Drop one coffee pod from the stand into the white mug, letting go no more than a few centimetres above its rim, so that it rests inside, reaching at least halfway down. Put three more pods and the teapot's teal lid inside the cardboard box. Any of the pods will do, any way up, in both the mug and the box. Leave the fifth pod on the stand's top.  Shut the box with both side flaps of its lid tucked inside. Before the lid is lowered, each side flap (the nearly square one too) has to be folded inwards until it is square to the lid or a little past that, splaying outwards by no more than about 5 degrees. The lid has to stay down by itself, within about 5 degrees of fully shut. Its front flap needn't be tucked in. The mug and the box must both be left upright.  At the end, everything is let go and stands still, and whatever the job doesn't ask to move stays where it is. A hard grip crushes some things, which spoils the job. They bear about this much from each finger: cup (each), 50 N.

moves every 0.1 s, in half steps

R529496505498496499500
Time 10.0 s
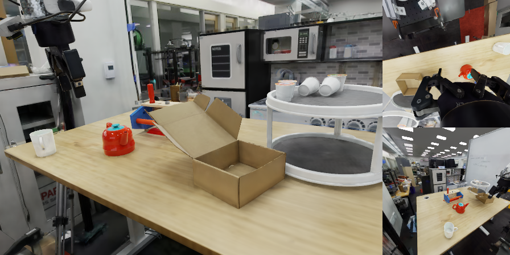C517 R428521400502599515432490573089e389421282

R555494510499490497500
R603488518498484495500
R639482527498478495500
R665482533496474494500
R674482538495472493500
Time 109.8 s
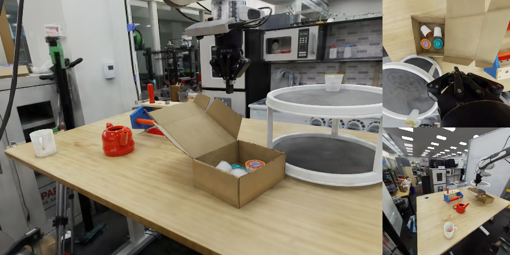C517 R525530427498600502433498574000e443432344

R522602522495508497500
R506596505497508496500
R495580497498506495500
R476548481499506493500
R460524469502506492500
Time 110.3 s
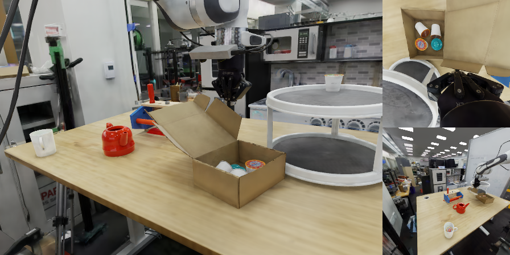C517 R524545427496600499433498574000e447437347

R464508473502506492500
R473498478502506492500
R483496485502506492500
R489498490502506492500
R498474499502506492500
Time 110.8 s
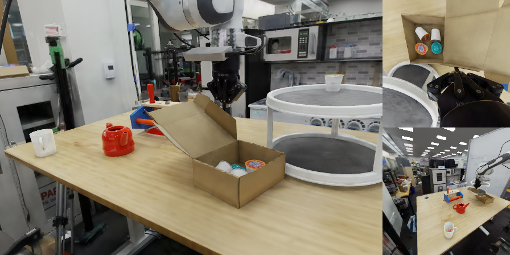C517 R521544424496600499433498574000e445434345

R507448508502506492500
R508428506499506493500
R506418505498506495500
R480440481497504496500
R457464461495504497500
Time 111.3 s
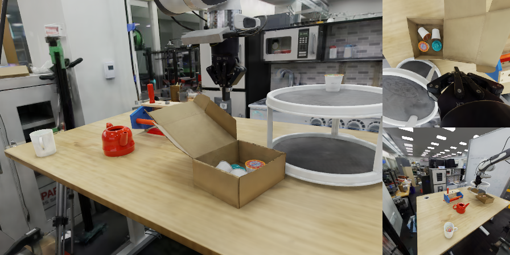C517 R521533425499600502434498575000e441430342

R417490429495504497500
R387504403495504497500
R367508386497504496500
R359506380498504495500
R354504376501504494500
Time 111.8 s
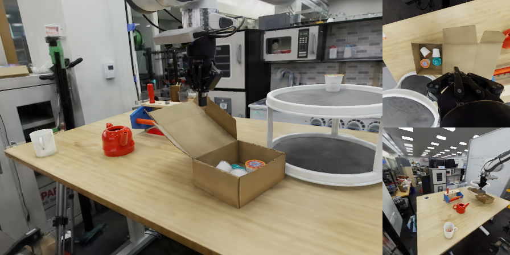C517 R502534411496600499434498575000e429421331

R354502376502502492500
R361502381502502492500
R365502385503504490500
R394514409504504491500
R420526431504504491500
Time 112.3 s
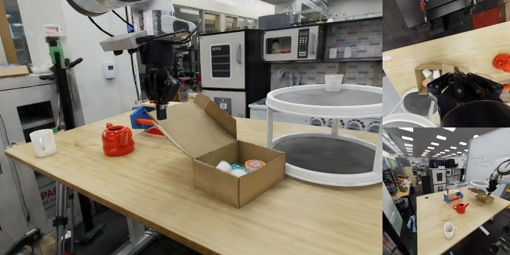C517 R478536391496600498434499575000e412415314

R455556460504504491500
R480582481504504493500
R502584501504502493500
R513576513
R539536529
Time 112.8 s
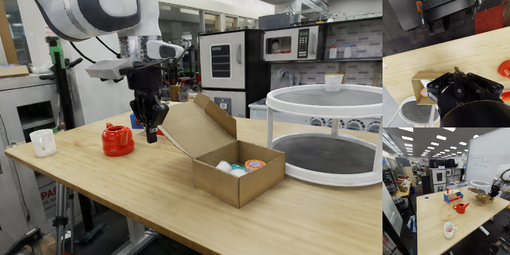C517 R474548387498600499434499575000e411415313

R559502538
R579476548
R594466554
R590476552
R586492552
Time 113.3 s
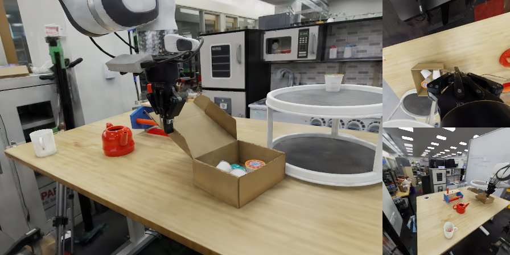C517 R484544395500600502436498577000e416416318

R564504537495498502500
R545510522495496502500
R529510510495496502500
R521506504496496500500
R512474495
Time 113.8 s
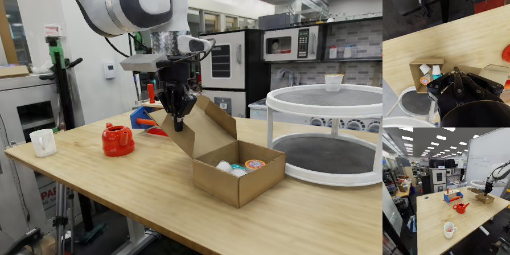C517 R489545398499600501436498577000e420417322

R504444488
R496422489495494497500
R489408490494488495500
R483424512489470490500
R478444536482454487500
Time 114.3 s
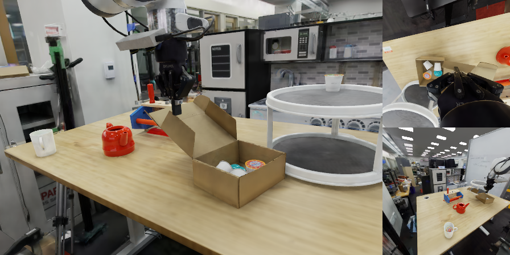C517 R488533398501600498430502571000e417416319

R473468567474434485500
R473482589466422483500
R478490603461414485500
R484494613457412487500
R489498615453412492500
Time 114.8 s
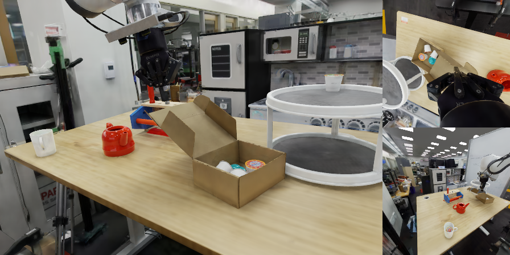C517 R480528413516597481406521526000e418418327

R494498620448412496500
R495496623445414499500
R493496626443416503500
R492502628441418506500
R492506628438422507500
